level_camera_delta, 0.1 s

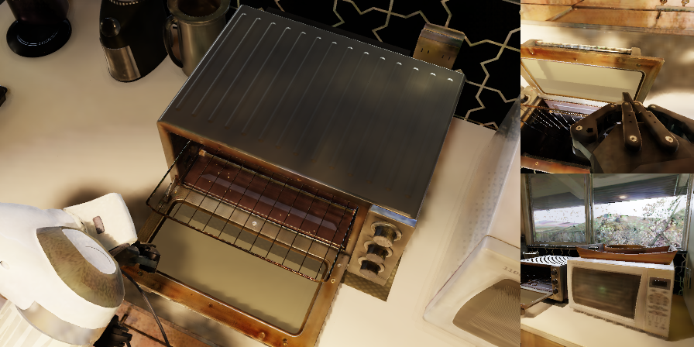R -173 747 337, 32 87 37, -89 15 43, 0. Camera 1145, 0 84 54, 100 0 0

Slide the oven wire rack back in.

R537505504499499501501
